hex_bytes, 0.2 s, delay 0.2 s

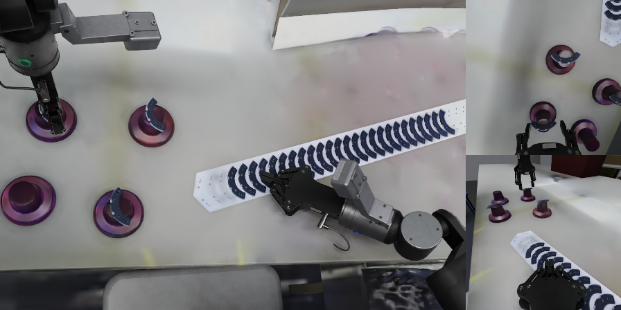R 229 695 205, -81 42 42, 46 -1 89, 0. L -125 639 283, -1 100 0, 34 0 -94, 66. Camera 706, 22 92 32, 97 -24 0

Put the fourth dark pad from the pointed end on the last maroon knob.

7FD8007FA800800800FFF9318E2813800800800142
